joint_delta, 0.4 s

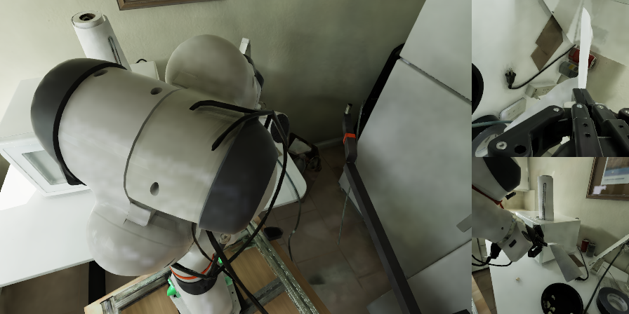R joints -26 -29 -29 -164 78 146 -55, 345 -266 273, 83 7 -55, 50 35 79, 4. Camera -275 27 862, 58 -34 -74, -51 -86 0

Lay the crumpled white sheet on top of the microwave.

R357293588497227355805496
